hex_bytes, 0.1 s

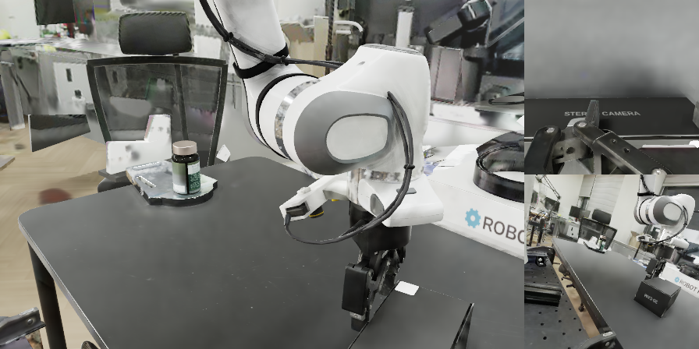R 149 397 536, 1 100 1, 56 -1 83, 88. Camera 449, 0 35 94, 100 0 0

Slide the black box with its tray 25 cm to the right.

7AB7EB7FD800800800007
